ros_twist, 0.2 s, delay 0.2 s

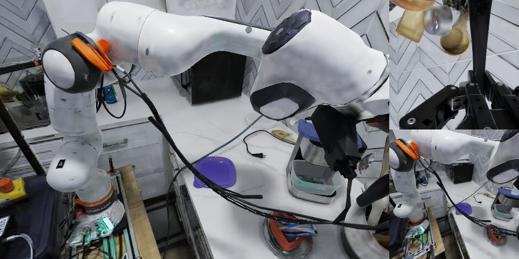R 616 -529 387, 70 -50 -51, 62 78 9, 14. Camera 139 -568 602, 35 74 -57, 90 -44 -2

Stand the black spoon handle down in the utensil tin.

twist: {linear: {x: 0.105, y: -0.067, z: -0.006}, angular: {x: 0.00, y: 0.00, z: 0.00}}
gripper: {position: 0.000}
